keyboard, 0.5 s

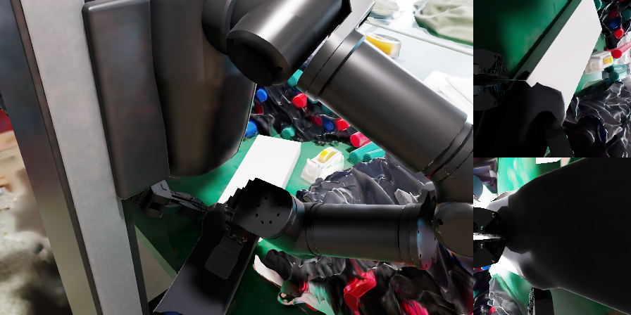R 18 665 758, -4 67 74, -87 -38 31, 0. L -69 697 794, 79 55 27, 35 -3 -94, 2. Camera 716, 0 57 82, 100 0 0

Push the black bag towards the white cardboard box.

R> a3 r14 L> x2
